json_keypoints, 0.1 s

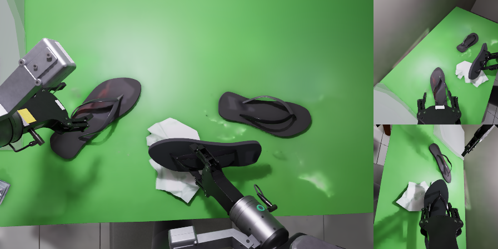R 237 -37 104, 53 47 -71, 79 2 61, 59. L 357 199 151, 28 -36 -89, -79 -62 0, 70. Camera 302 32 689, 2 -9 -100, -1 -100 9
{"right": {"points": [173.4, -93.5, 189.0, 206.1, -38.2, 80.1, 268.6, -36.6, 128.4]}, "left": {"points": [322.9, 242.0, 257.3, 321.2, 171.1, 150.5, 392.4, 226.8, 150.6]}}

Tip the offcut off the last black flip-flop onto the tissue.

{"right": {"points": [192.4, -149.6, 207.2, 218.2, -94.9, 101.9, 252.8, -94.0, 117.6]}, "left": {"points": [322.9, 242.2, 257.3, 321.4, 171.3, 150.4, 392.6, 227.0, 150.7]}}
